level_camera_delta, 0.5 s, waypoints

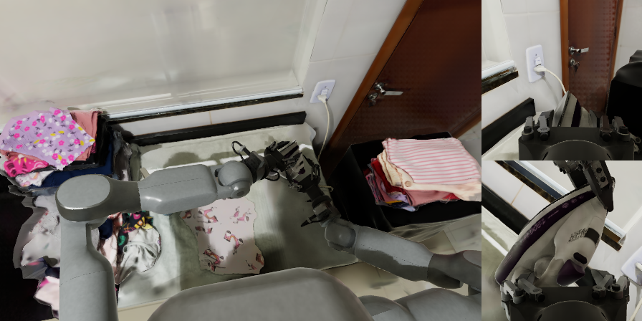R 209 863 463, -38 13 92, 70 -61 38, 89. L 184 749 460, 70 36 61, 66 0 -75, 58. Camera 958, 0 88 48, 100 0 0

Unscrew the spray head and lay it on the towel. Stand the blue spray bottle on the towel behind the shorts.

R494503495501501500499 L500501500499505502522
